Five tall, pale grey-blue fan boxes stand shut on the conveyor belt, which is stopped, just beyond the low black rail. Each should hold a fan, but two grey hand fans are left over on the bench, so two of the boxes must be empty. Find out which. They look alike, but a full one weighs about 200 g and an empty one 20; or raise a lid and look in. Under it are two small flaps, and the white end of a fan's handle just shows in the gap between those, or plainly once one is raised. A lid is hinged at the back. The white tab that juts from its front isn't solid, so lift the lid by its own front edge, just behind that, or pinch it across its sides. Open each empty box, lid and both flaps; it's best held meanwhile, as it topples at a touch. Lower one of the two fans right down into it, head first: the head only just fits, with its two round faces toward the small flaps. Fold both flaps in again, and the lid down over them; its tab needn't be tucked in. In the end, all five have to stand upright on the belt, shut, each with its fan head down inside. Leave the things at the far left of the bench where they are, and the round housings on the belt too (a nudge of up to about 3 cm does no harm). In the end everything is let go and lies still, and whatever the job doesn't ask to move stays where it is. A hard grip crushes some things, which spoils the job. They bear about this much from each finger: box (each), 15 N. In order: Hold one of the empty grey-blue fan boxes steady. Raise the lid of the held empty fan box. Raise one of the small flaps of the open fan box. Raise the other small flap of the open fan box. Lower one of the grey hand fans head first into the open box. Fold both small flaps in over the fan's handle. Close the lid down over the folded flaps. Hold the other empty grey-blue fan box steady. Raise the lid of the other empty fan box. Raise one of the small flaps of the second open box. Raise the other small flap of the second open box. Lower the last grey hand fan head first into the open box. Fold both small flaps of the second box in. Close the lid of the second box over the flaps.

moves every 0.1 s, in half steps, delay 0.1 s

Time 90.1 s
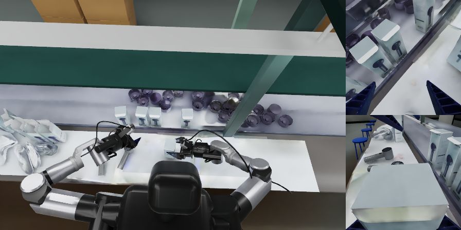C562 R495789350405525518518500598068e599726298 L454768366554563556558520421079e376701280

R500510500 L527492483486530514500
R501514502 L527492483485530513500
R500526500 L528492484486530514500
R501520502 L528490484486532514500
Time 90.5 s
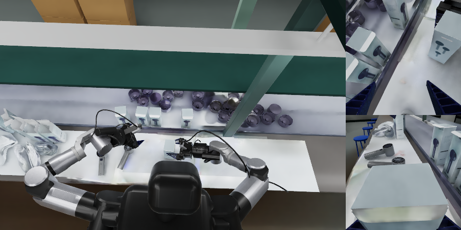C562 R495793350405526517518500598068e597729299 L461766361558573536535517408079e379701289

R503506503 L528488484486532514500
L528488487486530514495
L531490484486530514495
L537494482486532514500
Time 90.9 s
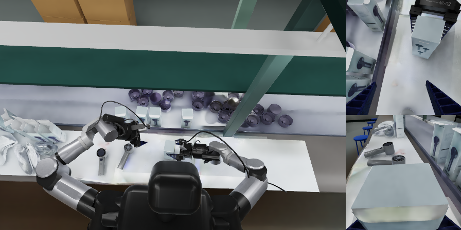C562 R495794350405526517518501598068e597730298 L469763358558580514509511401075e386706300

L541498481486532514500
L549506480487528513500
L556512479489524512500
L541514484491516511500
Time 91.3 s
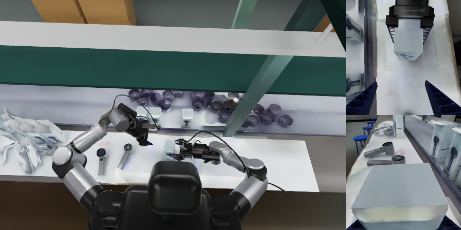C562 R495794350405526517518500598068e597730298 L481763353552585495486503401075e398709312

L539522488495506507500
L544530490
L545532486495500504500
L535526489
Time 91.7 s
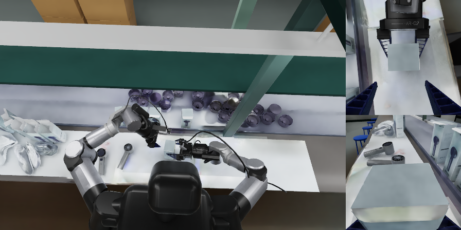C562 R495794350405526517518500598068e597730298 L492767351551586492481501402075e406712318

L512518495
L507516496
L512518498
L513518494
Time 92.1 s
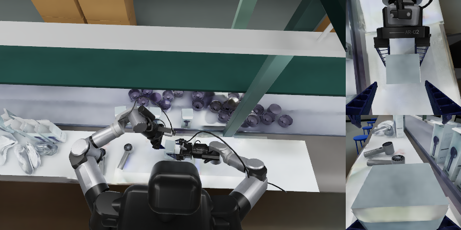C562 R495794350405526517518500598068e597730298 L497770350550586491481501402075e410714320

L507516496
L505514496
L503512497
L500510500
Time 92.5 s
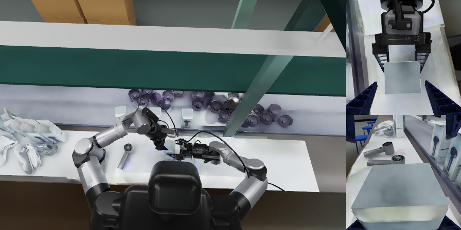C562 R495794350405526517518500598068e597730298 L500771349550586491481501402075e412715321

L499512498
L499512498
L499512498
L497510500
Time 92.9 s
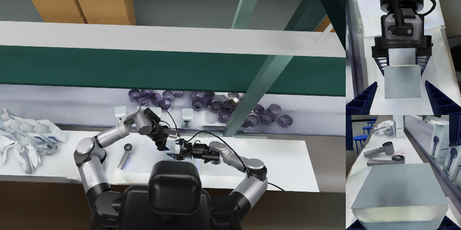C562 R495794350405526517518500598068e597730298 L502772349550586491481501402075e413716321

L493508501
L490508501
L490508501
L490508501
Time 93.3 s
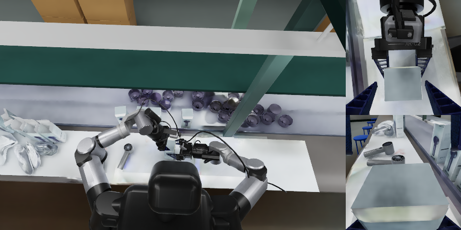C562 R495794350405526517518500598068e597730298 L502772349550586491481501402075e414716321

L493504501
L494502500
L497502500
hold
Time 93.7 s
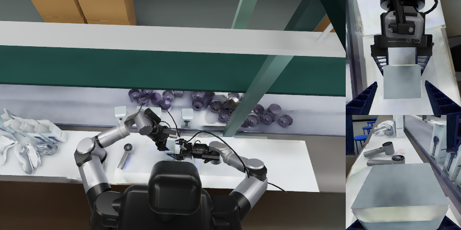C562 R495794350405526517518500598068e597730298 L501773349549587491482500402075e414716321

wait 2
L513512497
L523524494
L525526492
L517524496
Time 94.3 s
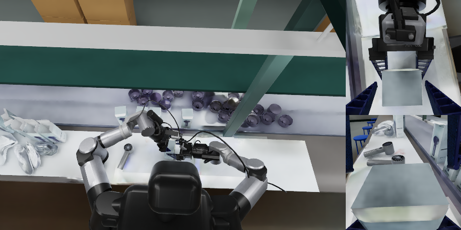C562 R495794350405526517518500598068e597730298 L504776348549587491482500402075e416718321

L509518498
L502514499
L500508500
hold
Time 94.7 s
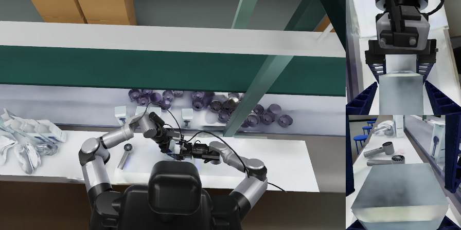C562 R495794350405526517518500598068e597730298 L505779348549587491483500402075e417719321

hold
hold
L501500502500500500495
L500500500500500500495
L500500500500500500494
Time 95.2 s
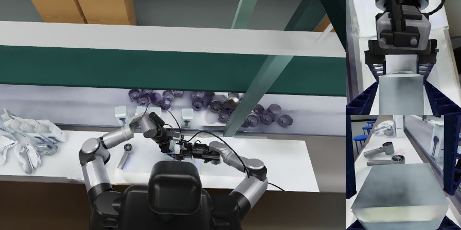C562 R495794350405526517518500598068e597730298 L506779348549587491483500402071e417720321

L500500500500500500494
L500500500500500500494
L500500500500500500494
L500500500500500500494
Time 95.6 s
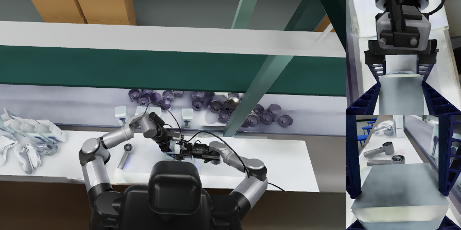C562 R495794350405526517518500598068e597730298 L506779348549587491483500402064e417720321

L500500500500500500495
L500500500500500500495
L500496500500500500507
L500494500
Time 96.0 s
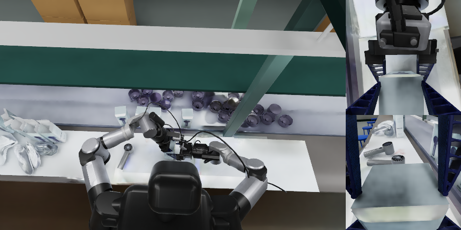C562 R495794350405526517518500598068e597730298 L506779348549587491483500402064e417719321

L496484501
L491472502
L484466503
L478464505
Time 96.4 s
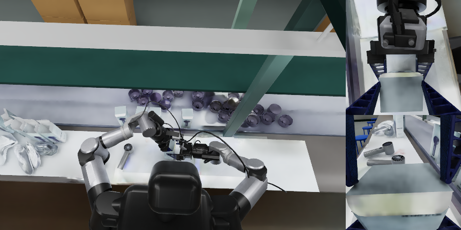C562 R495794350405526517518500598068e597730298 L504775348550586491482500402064e415718321

L471466506
L468470506
L464478507
L462482508
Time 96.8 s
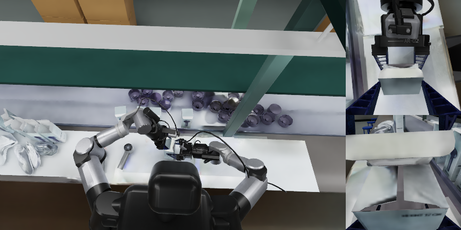C562 R495794350405526517518500598068e597730298 L498769349549586491482500402064e412715320

L460490508
L460496508
L460502508
L458508509
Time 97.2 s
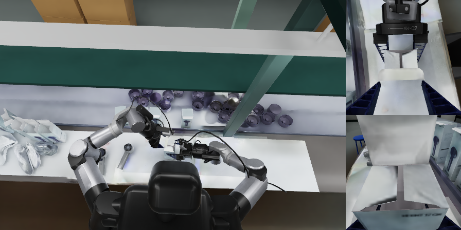C562 R495794350405526517518500598068e597730298 L491768351549586491482500402064e407714318

L473506505500498500514
L488504502500498500512
L500498500500500500507
hold
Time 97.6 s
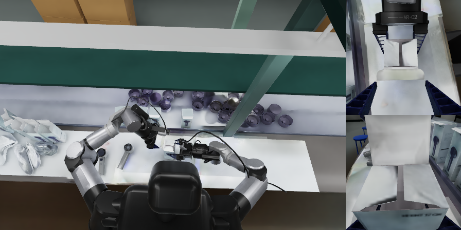C562 R495794350405526517518500598068e597730298 L487769351549587491483500402076e405715317

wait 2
L522504498
L542510494
L549514487
L545514486
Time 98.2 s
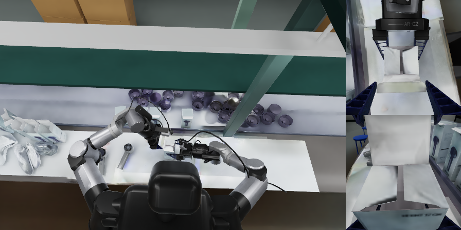C562 R495794350405526517518500598068e597730298 L494770350549587491483500401076e408716318

L533516480500500500495
L522518476500500500495
L510514484500500500494
L507514484500502500494
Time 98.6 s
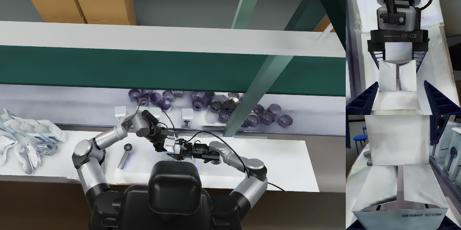C562 R495794350405526517518500598068e597730298 L499773347549587492483500401070e411718319

L507514484500500500494
L507514481498500501494
L505510488498500501494
L504510492500500500494
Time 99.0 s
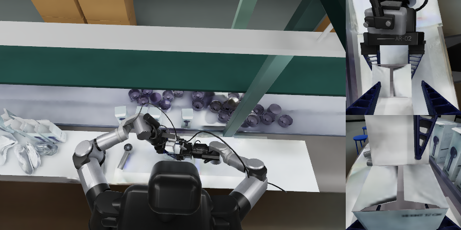C562 R495794350405526517518500598068e597730298 L500775344549587492483500401062e411719319

L504510492500500500494
L502512490498500501494
L504510492500500500494
L504510492500500500494
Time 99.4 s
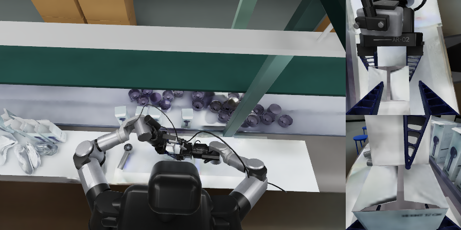C562 R495794350405526517518500598068e597730298 L501776343549587492483500401054e411720319

L501510492500500500494
L500508494498500501495
L500504497
hold
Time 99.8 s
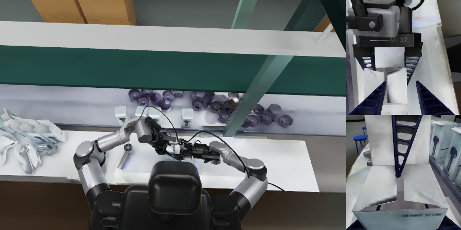C562 R495794350405526517518500598068e597730298 L501778342549587492483500401047e411721318

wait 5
L499504498
L499508498
L500514500
L502518499
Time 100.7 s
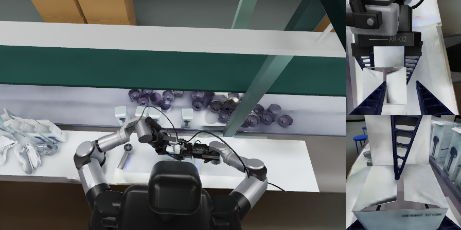C562 R495794350405526517518500598068e597730298 L501779342549587491483500401047e411721318

L500512497
L499504496
L499500493
L499500493
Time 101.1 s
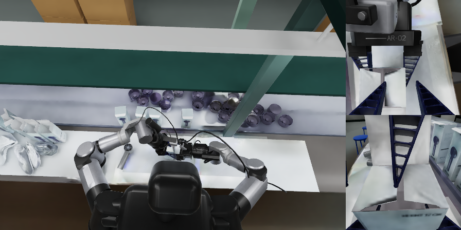C562 R495794350405526517518500598068e597730298 L501780342549587492483500401047e411722318

L499492493
L498484491
L497478487
L496474483
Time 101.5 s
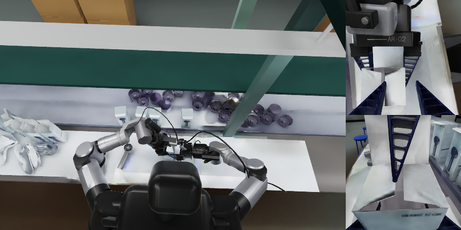C562 R495794350405526517518500598068e597730298 L501778341549587492484500401047e410721318

L495478473
L495482465
L496480470
L496480477
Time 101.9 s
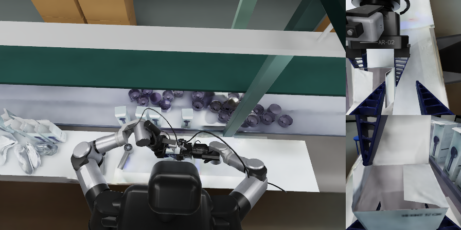C562 R495794350405526517518500598068e597730298 L500774335548587491483499401047e409720318

L503480513
L507478546
L511484569
L512494573
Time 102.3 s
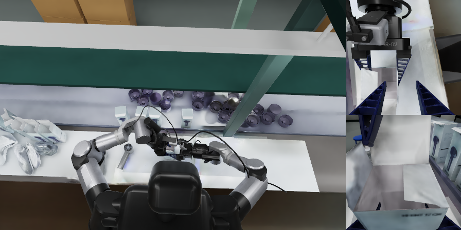C562 R495794350405526517518500598068e597730298 L501770341548587491482500402047e412718319

L511498566
L508512553
L507528546
L503544526
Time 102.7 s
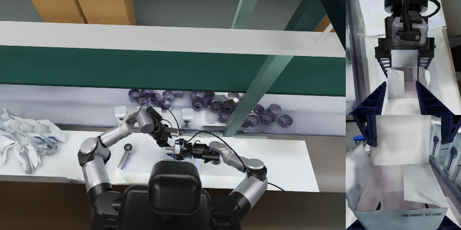C562 R495794350405526517518500598068e597730298 L503773353549587491483500402047e417719322

L501550510
L500542503
L501528504
L502512509
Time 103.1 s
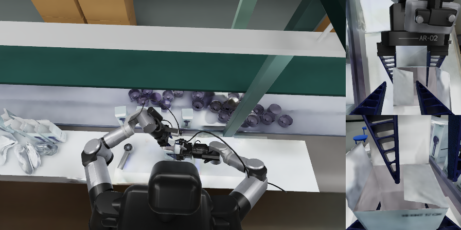C562 R495794350405526517518500598068e597730298 L503780354549587491483500401047e419722322

L501506510
L501500510
L502498509
L501492507
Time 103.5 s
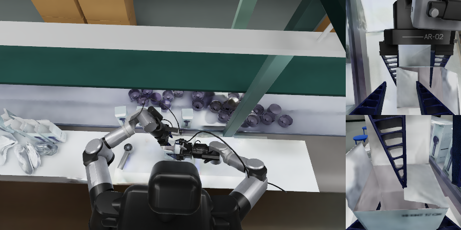C562 R496794350405526518518500598068e597730298 L503781356548587491483499401047e420723322

L501484507
L502476512
L503474516
L503474526
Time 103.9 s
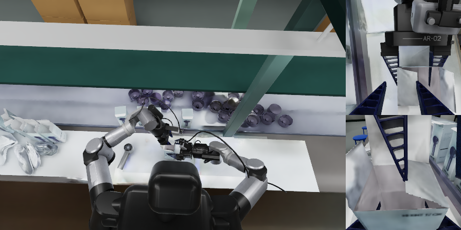C562 R496794351405526518518500598068e597730298 L504778356548587490483498402047e422721323

L504474533
R497498497 L503484529
L504494517
L503498513
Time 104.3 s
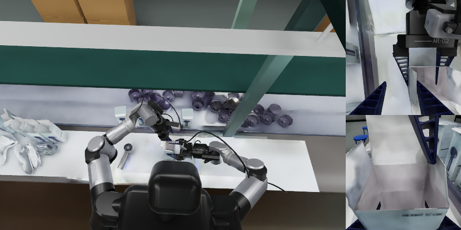C562 R495794350405526517518500598068e597730298 L504775361548587491483499401047e424719324

L502498512
L502498512
L502498512
L502498509
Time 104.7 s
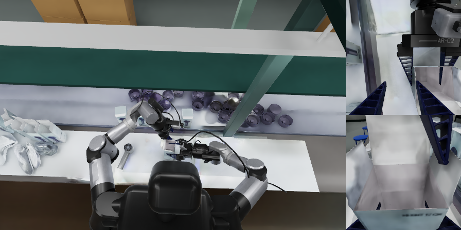C562 R495794350405526517518500598068e597730298 L505775363548587491483499401047e426719325

L501498504
hold
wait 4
L500470500
L500440500
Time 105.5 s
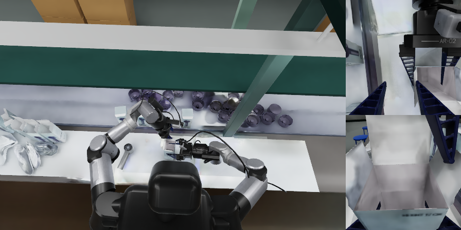C562 R495794350405526517518500598068e597730298 L505773364548587491483499401047e426718325

L501442504
L476458499499492493500
L448464494497484487500
L446472495497484487500
